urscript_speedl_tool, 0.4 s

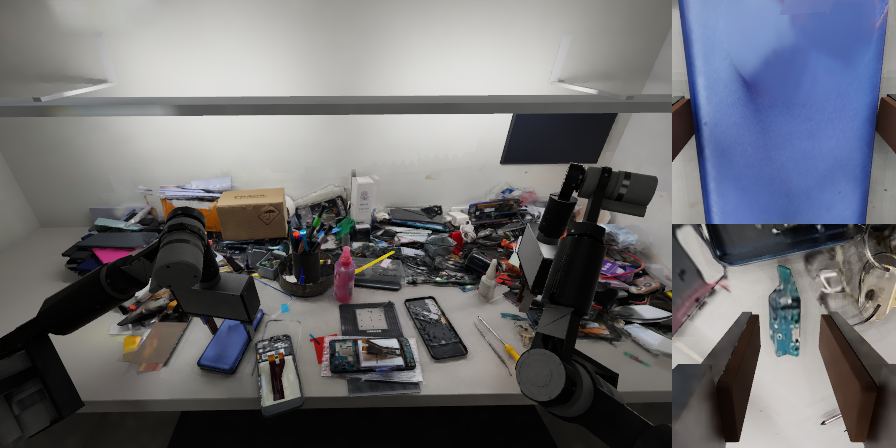R 415 506 527, 0 100 0, -28 0 -96, 24. L -217 530 465, 3 99 17, 98 0 -18, 74. Base. Camera 557, 0 50 86, 100 0 0

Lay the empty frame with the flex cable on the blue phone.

speedl(in_tool([0.000, 0.000, 0.000, 0.00, 0.00, 0.00]), a=5) # right
rq_move(174) # right
speedl(in_tool([0.000, 0.000, -0.006, 0.00, 0.00, 0.00]), a=5) # left
rq_move(0) # left
set_base([0.000, 0.000, 0.000])
